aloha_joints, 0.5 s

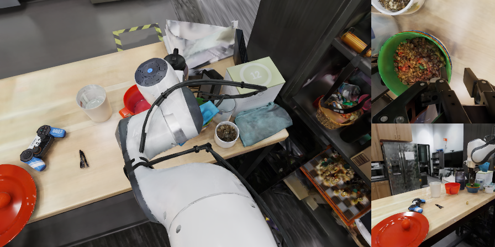R joints -9 -24 6 -145 -13 128 -18, 437 -66 84, 10 -23 -97, -35 90 -25, 29. Camera 96 49 773, 43 -16 -89, -33 -94 1
[-0.155, -0.421, 0.096, -2.525, -0.222, 2.228, -0.312, 0.32]

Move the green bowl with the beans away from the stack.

[-0.161, -0.375, 0.098, -2.514, -0.247, 2.258, -0.327, 0.33]
